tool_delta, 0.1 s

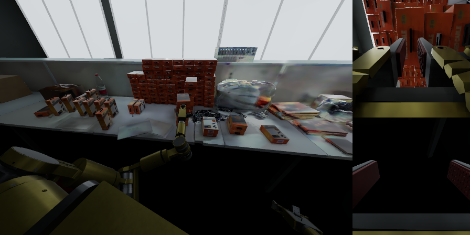R 629 810 268, 33 67 66, 90 0 -45, 83. L 48 375 709, 10 0 100, 0 100 0, 16. Base. Head 25 33. Camera 587, 0 55 84, 100 1 0

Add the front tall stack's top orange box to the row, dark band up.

L504500510500497499499 B500500500 E500500
